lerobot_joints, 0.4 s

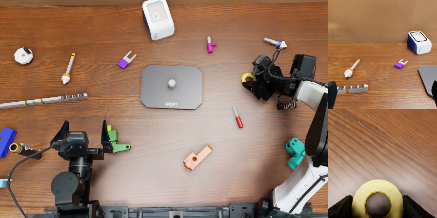R joints -17 118 64 -11 -39 -53, 439 -267 14, 50 50 -70, 71 -71 0, 51. L joints 4 1 2 -6 4 0, 244 248 178, 100 -1 -9, -1 -100 -1, 98. Camera 49 44 896, 31 -1 -95, -2 -100 0
{"right_j1.pos": -16.9, "right_j2.pos": 118.3, "right_j3.pos": 63.9, "right_j4.pos": -11.1, "right_j5.pos": -39.0, "right_j6.pos": -53.4, "right_grip.pos": 52, "left_j1.pos": 3.9, "left_j2.pos": 1.4, "left_j3.pos": 1.7, "left_j4.pos": -5.7, "left_j5.pos": 4.1, "left_j6.pos": 0.0, "left_grip.pos": 99}

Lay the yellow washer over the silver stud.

{"right_j1.pos": -16.9, "right_j2.pos": 116.7, "right_j3.pos": 64.8, "right_j4.pos": -13.4, "right_j5.pos": -39.1, "right_j6.pos": -53.3, "right_grip.pos": 11, "left_j1.pos": 3.9, "left_j2.pos": 1.4, "left_j3.pos": 1.7, "left_j4.pos": -5.7, "left_j5.pos": 4.1, "left_j6.pos": 0.0, "left_grip.pos": 99}
